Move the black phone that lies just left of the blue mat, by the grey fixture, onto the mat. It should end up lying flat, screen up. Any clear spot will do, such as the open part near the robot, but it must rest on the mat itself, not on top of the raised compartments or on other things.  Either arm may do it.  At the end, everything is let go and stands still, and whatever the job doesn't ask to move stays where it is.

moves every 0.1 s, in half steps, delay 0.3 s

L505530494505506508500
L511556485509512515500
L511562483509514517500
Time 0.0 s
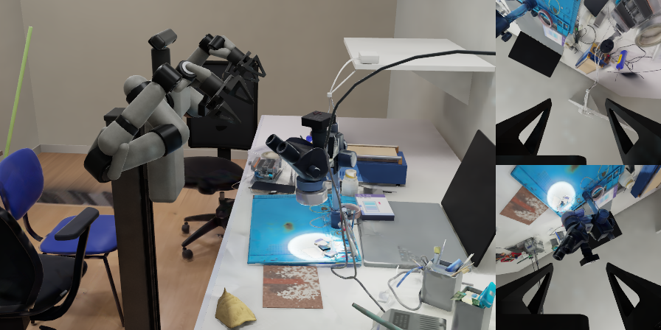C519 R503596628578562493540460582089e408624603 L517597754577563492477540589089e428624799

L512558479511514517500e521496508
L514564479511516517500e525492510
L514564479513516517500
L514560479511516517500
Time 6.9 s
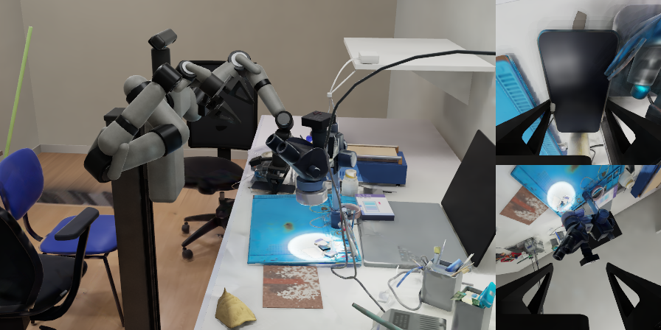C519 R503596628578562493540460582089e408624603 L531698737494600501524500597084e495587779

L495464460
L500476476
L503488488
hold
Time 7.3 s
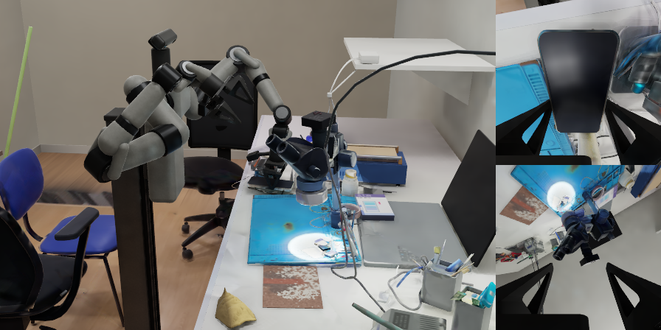C519 R503596628578562493540460582089e408624603 L528692732493600501523501597084e495583779

hold
hold
hold
hold
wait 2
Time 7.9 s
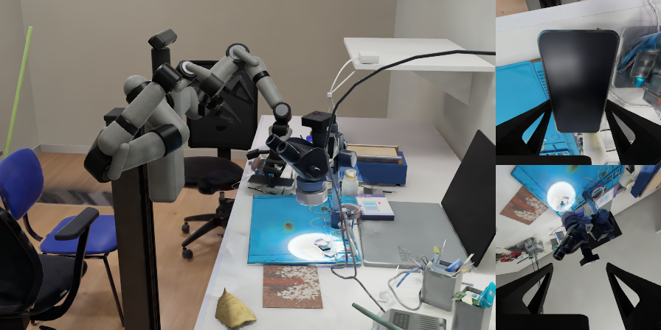C519 R503596628578562493540460582089e408624603 L528690730493600501524501597084e495581778

L498498474
L494494448500496498490
L494496430500492496490
L498500432500488496490
L503502442500490496490e513516483
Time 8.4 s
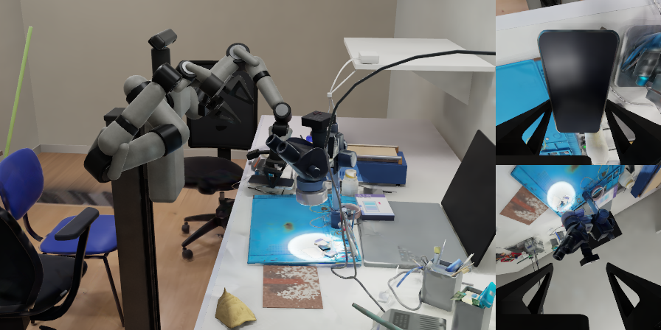C519 R503596628578562493540460582089e408624603 L529688725495600500522501598084e496581776

L511506445500488496490e515526483
L521510444500484496490
L521510444500488496490
L509508467
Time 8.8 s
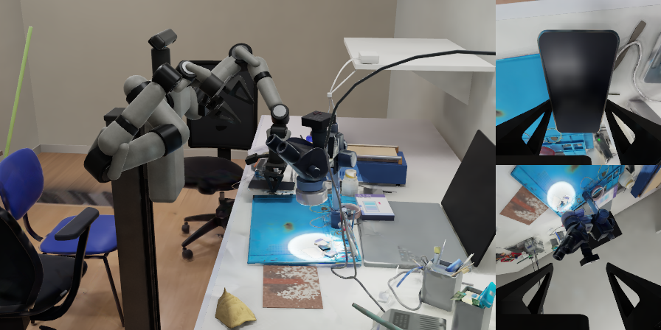C519 R503596628578562493540460582089e408624603 L529688713498600500516500599084e499581770

L512514479500496498490
L514520481500494498490e509528491
L516520477500494496490e509530489
L508520481
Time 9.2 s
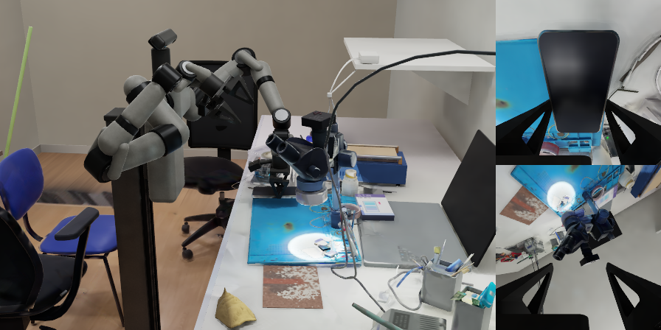C519 R503596628578562493540460582089e408624603 L533689704500600500509500600084e502585765

L507516487500496500490
L507512491
L504512498
L504516500
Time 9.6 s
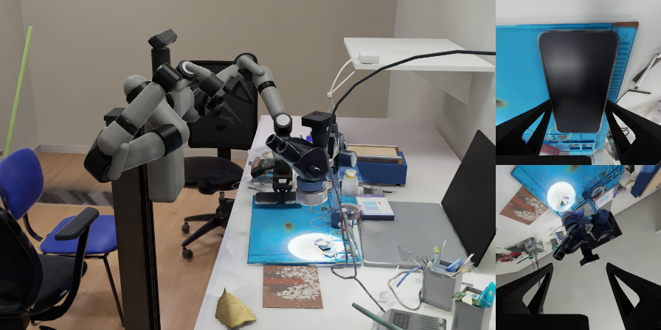C519 R503596628578562493540460582089e408624603 L535693700502600500506500600084e503588763

L504516500
L504518500
L502512500
L504506500
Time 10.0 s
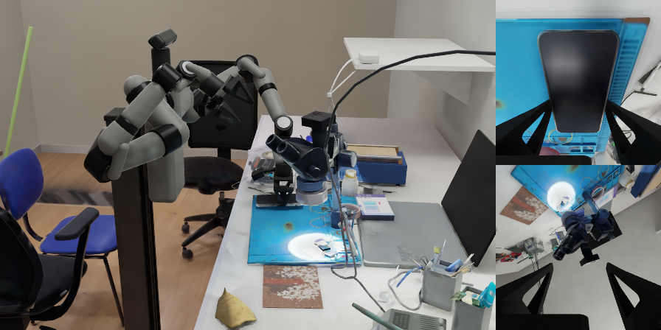C519 R503596628578562493540460582089e408624603 L535695700502600500505500600084e504590762

L504502502
L506500501
L506500501
L506500501
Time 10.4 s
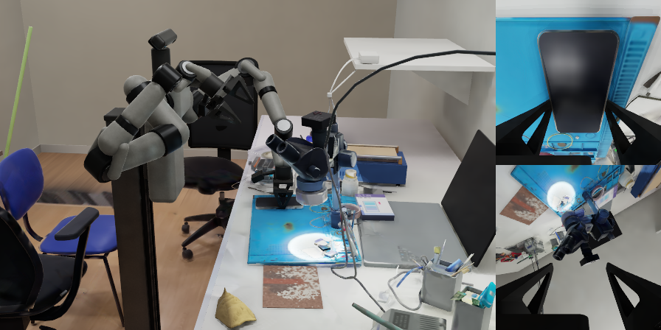C519 R503596628578562493540460582089e408624603 L535697700501600500505500600084e504592762

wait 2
L500500500500500500514
L500498500500500500506
L500490500500500500505
L498482500
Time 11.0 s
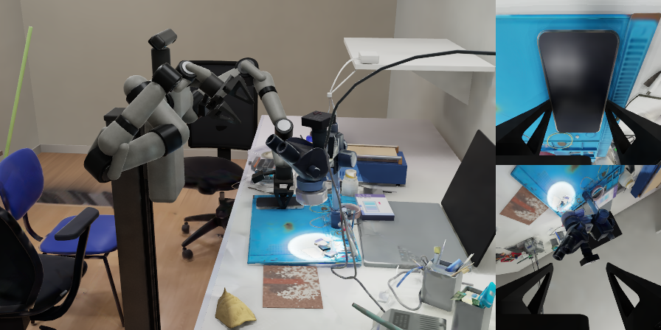C519 R503596628578562493540460582089e408624603 L535697700501600500505500600084e504592762

L498462500
L492448501
L490432503
L491420507
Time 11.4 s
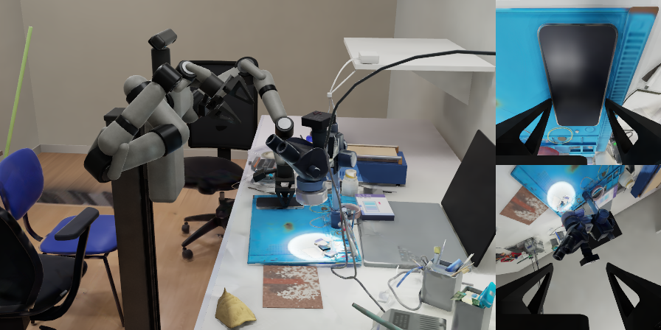C519 R503596628578562493540460582089e408624603 L536694700503600500505500600088e504590763

L491424509
L493432509
L490464505
L490488501
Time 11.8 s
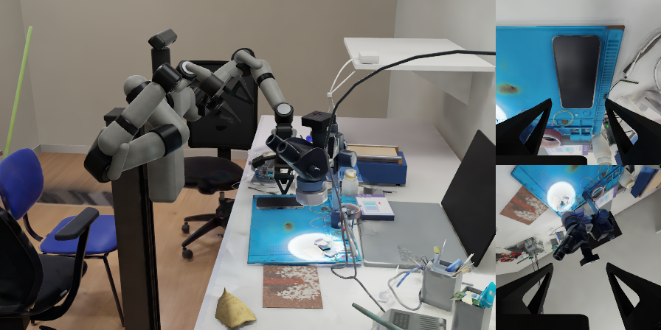C519 R503596628578562493540460582089e408624603 L536681700502600500505500600088e501583766

L490500501
L490504501
L492502501
L492502501
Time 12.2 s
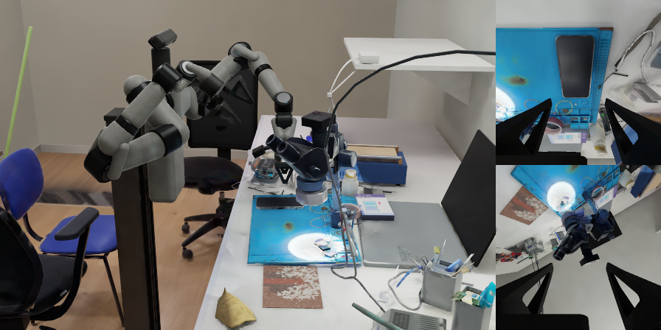C519 R503596628578562493540460582089e408624603 L536674701504600500505500600088e499578768

L492502501
L494502501
hold
hold
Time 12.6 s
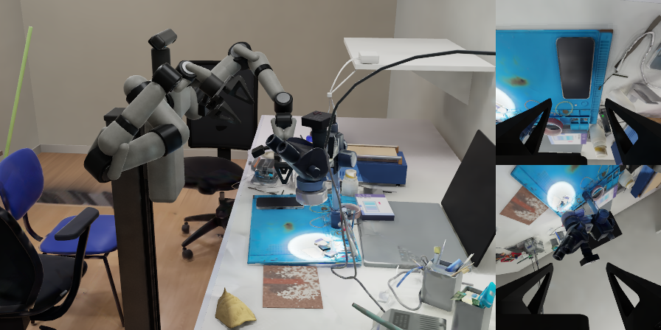C519 R503596628578562493540460582089e408624603 L535674701503600500505500600088e499579768

hold
hold
hold
hold
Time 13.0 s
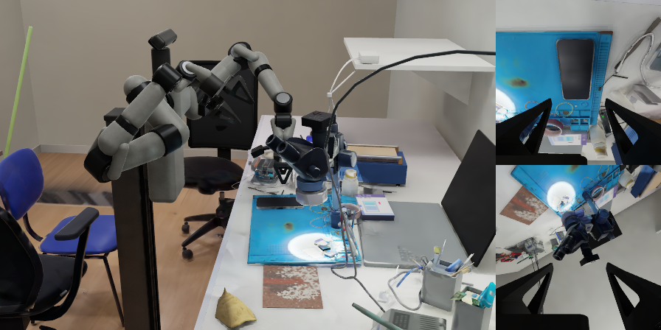C519 R503596628578562493540460582089e408624603 L535674701503600500505500600088e499579769

hold
hold
hold
hold
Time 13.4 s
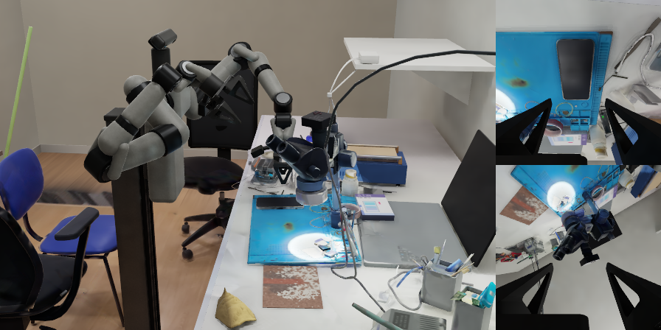C519 R503596628578562493540460582089e408624603 L535674701502600500505500600088e499579769

hold
hold
hold
hold
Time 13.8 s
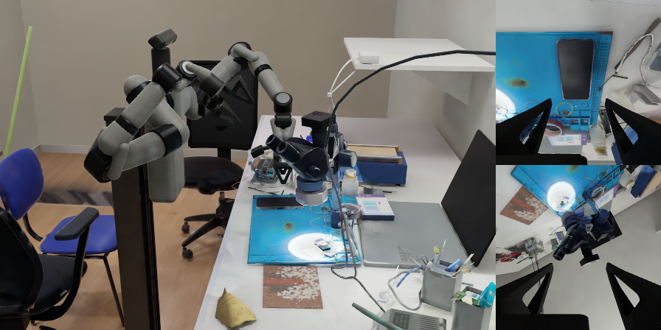C519 R503596628578562493540460582089e408624603 L535674701502600500505500600088e499579769

done
